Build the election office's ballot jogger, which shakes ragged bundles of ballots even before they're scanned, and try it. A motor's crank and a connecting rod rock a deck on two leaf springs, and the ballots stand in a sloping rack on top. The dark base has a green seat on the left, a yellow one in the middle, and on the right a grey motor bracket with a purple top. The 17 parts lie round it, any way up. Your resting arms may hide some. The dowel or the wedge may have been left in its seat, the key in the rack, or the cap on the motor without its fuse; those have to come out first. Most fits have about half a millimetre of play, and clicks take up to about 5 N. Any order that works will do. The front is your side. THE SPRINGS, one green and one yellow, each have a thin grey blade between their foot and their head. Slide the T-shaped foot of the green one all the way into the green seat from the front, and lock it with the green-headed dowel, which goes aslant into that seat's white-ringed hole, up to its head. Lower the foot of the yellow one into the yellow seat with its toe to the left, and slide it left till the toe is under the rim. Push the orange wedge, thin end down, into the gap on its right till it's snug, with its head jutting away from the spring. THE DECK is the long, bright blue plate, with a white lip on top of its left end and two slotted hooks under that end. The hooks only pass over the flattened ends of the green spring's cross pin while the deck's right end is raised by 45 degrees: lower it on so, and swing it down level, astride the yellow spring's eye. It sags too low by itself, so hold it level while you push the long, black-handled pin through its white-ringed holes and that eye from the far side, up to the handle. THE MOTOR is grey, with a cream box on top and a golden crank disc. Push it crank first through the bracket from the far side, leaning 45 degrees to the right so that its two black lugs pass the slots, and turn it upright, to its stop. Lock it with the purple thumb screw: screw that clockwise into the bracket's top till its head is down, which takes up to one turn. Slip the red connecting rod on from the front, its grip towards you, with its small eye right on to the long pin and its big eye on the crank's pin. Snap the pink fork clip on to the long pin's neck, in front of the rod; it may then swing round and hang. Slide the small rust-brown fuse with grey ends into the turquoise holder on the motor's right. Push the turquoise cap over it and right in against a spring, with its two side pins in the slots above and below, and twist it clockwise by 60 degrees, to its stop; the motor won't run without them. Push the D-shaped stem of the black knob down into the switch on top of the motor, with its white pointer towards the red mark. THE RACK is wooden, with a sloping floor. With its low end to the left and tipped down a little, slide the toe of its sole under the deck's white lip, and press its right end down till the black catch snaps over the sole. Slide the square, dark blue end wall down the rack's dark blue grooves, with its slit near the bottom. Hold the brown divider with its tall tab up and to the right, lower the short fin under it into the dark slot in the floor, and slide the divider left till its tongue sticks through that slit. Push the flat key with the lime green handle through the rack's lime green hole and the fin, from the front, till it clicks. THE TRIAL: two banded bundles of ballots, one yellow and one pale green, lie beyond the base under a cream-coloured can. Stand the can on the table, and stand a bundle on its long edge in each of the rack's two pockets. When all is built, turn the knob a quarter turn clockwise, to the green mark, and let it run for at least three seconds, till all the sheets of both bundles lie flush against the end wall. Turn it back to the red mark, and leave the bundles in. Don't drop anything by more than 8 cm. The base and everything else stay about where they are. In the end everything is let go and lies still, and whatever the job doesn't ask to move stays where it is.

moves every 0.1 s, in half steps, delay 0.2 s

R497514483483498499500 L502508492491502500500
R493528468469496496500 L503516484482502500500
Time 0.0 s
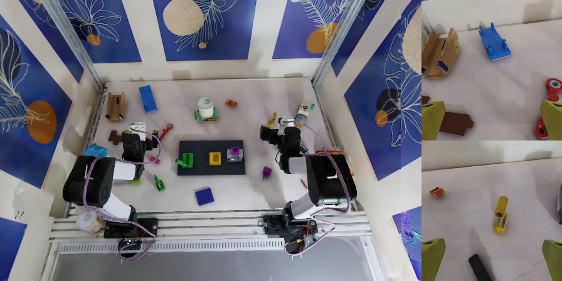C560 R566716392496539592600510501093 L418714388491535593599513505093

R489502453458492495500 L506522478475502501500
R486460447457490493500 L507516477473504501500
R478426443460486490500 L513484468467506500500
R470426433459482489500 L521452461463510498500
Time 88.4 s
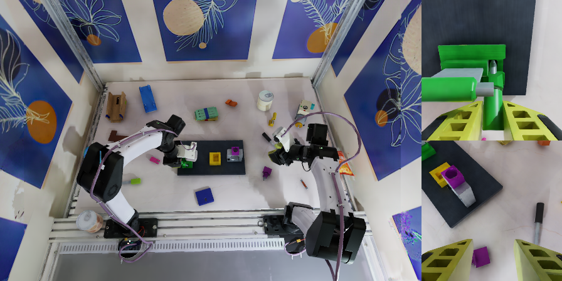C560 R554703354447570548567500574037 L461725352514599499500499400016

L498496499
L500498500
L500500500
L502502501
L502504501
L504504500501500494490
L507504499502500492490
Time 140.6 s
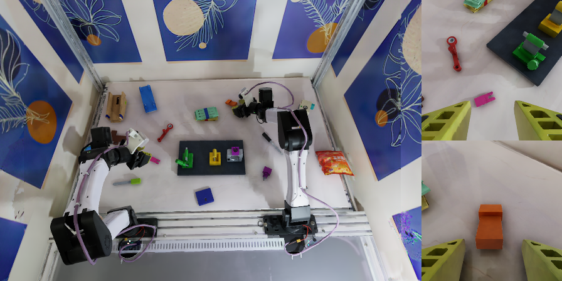C560 R525734437432548556564500577053 L433701355553570548567499426041

R486510502
R487508500
R487508500
R487510498
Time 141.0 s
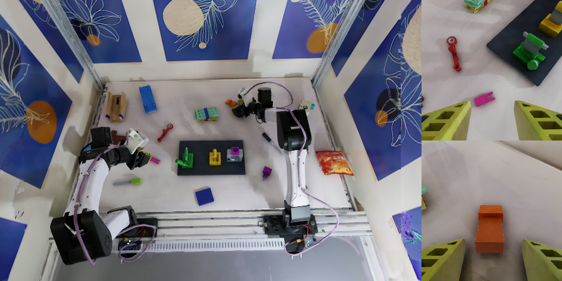C560 R524735437432548556564500577053 L433701355553570548567499426041

R487510498
R488508497
R492506498
hold
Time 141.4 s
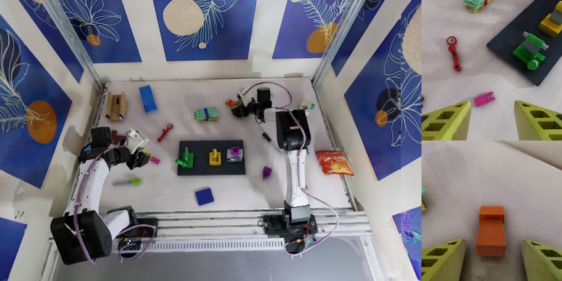C560 R523735437433548556564500577053 L433701355553570548567499426041

hold
R503502499
hold
R503502499
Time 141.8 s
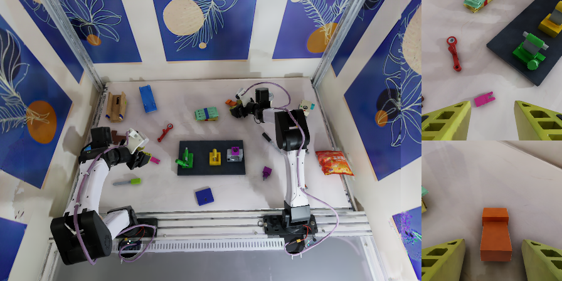C560 R522735437433549556564499577053 L433701355553570548567499426041

R503502499
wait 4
R503502499497498501460
R503502499497498501460
R503502499497500501466
R500504496497498501477
R500502496500498500477
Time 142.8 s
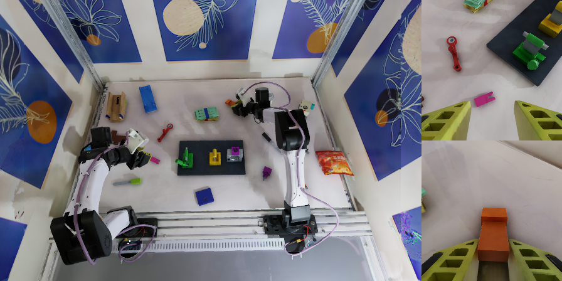C560 R522735438433549556564499577023 L433701355553570548567499426041

R500502496500498500477
R500502496
R498502495
R498502495
R498502495
R500502496
R500502496
R500502496
R499502497
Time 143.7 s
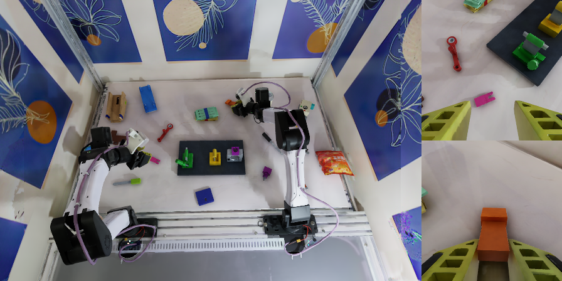C560 R522735438433549556564500577023 L433701355553570548567499426041

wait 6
R501500494496500500490
R502496492494500499490
R502482481487500494490
R503470470483500490490
R502448441475498482490
R504432418469496472490
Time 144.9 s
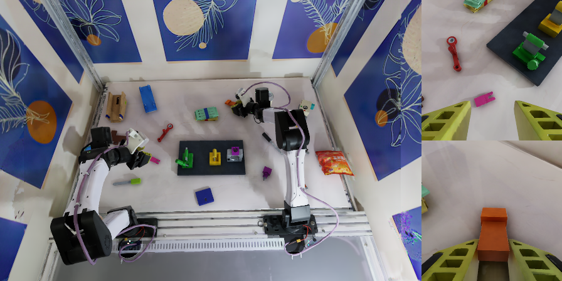C560 R522735437432549555563500578023 L433701355553570548567499426041

R498408393469492463490
R489388379473486458490
R486374371477482456490
R489374369476480453490
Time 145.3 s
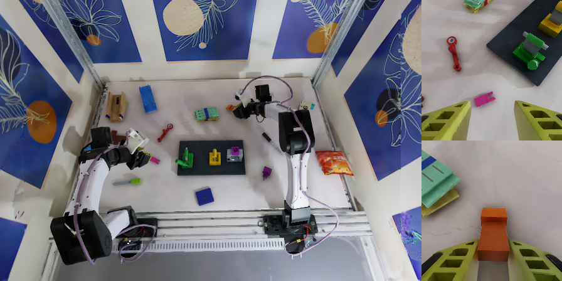C560 R523730425437565543561506579023 L433701355553570548567499426041

R497372377478478452490
R500364383481476451490
R501372385487474454490
R501382385488474455490
